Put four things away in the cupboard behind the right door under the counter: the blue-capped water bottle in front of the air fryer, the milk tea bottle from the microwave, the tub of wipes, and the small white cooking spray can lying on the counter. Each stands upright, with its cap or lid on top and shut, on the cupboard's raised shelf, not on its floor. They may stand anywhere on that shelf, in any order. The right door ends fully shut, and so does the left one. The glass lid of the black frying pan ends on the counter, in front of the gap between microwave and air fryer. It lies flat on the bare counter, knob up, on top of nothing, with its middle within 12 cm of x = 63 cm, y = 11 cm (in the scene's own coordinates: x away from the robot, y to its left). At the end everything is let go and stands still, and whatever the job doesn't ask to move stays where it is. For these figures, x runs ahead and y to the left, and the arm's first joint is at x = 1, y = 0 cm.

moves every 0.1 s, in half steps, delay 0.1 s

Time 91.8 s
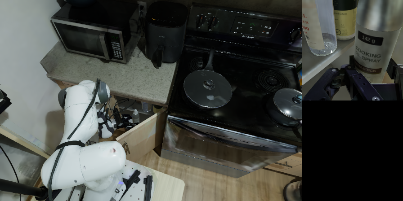C556 R473802401586534537540499408053e426660359

R500508516505498495490
R502506514503498494490
R500512512503498494490
R498510512503498494490
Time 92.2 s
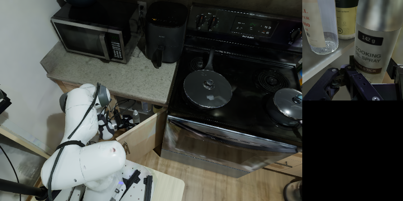C556 R474804403587531539541500409053e425665358

R496504512
R499498508
R499496508
R497494506
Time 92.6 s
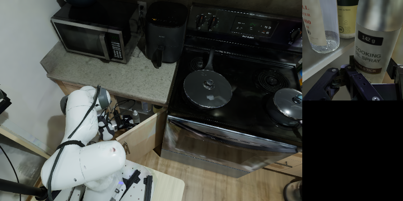C556 R473805403587530540542500409053e425668357

R497496506
R497496506
R497496504
hold
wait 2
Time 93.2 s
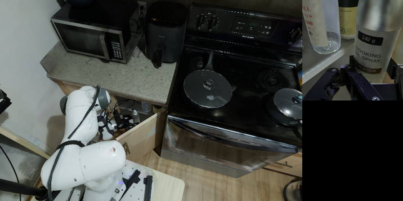C556 R473805404587529540542500409053e424668357

hold
R498500530500490500490
R496500558500482500490
R500504575500474502490
R503506571500474502490
R501506567500468502490
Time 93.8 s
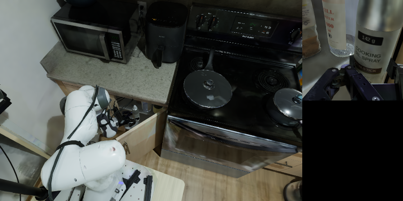C556 R473804419578529556558499419053e424669357

R493504568502464500490
R488504559502460500490
R485506554500460502490
R485506554500462502490
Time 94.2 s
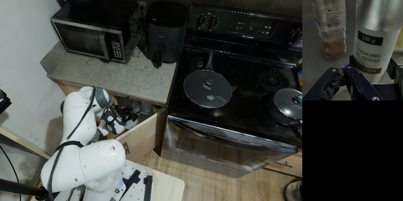C556 R470805430562529573577500436053e424670356

R489502553500464502490
R492506531500478502490e522506505
R493508523500482502490e525504507
R494504527500484500490
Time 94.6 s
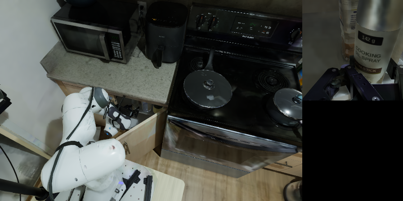C556 R468805438547529584587500451053e425671356

R498502532500482500490
R497506524498486502490
R494506511500492502490
R499508508500494502490e524504505
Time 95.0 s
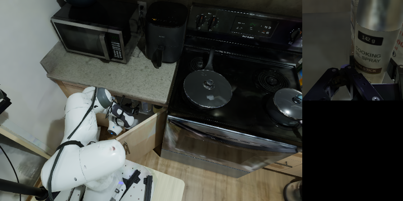C556 R468805443539529587591500460053e428672356

R497512508500494500490e530506504
R503512508500494500490
R503514506
R496518501
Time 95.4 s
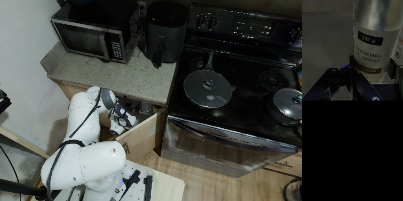C556 R468806445535529589593500463053e431673357

R498518500
R502510500
R502504500e514500504
R500504498e514498504
